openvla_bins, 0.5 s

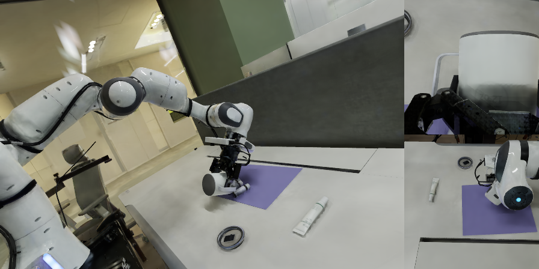R 66 204 802, -34 92 -18, -57 -5 82, 85. Camera 429, -39 -90 -19

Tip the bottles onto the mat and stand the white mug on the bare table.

110 137 114 122 130 145 128
